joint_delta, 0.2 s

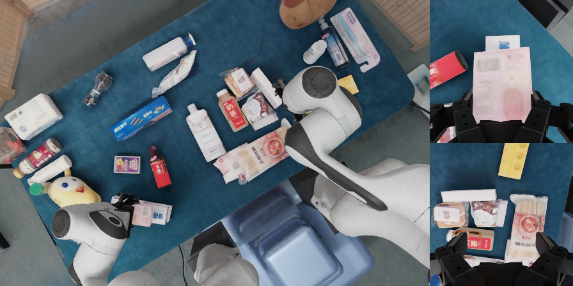R joints 8 -38 -2 -156 -1 118 50, 335 -208 277, 0 0 -100, -100 -6 0, 85. L joints 7 -10 19 -152 -5 124 116, 311 371 142, -23 -26 -94, -74 67 0, 60. Camera 316 59 1367, 4 -3 -100, -54 -84 0

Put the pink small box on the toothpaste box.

R500500500500500500500499 L499515501499496516507460
